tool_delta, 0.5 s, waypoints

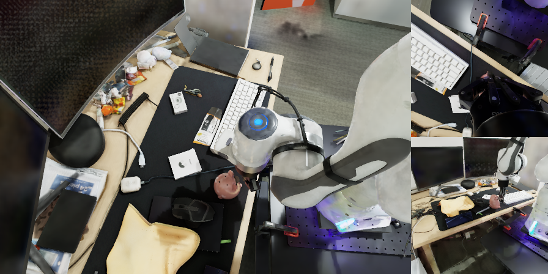R 124 764 258, 8 100 3, 28 0 -96, 2. Camera 839, 0 89 46, 100 0 0

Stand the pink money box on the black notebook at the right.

R483500484500500500501
